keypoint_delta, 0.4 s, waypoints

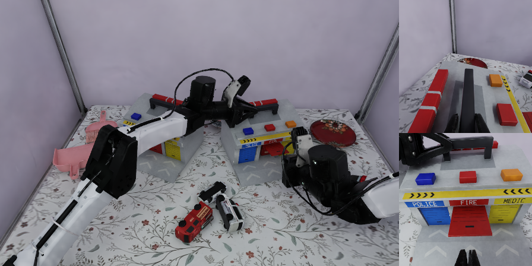R 238 538 530, -21 34 91, 97 1 22, 0. L 160 485 694, 95 17 27, 27 0 -96, 14. Camera 657, -1 64 77, 100 1 0

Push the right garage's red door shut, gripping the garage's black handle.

R492491544503509496503508496 L500500500496500514504500486
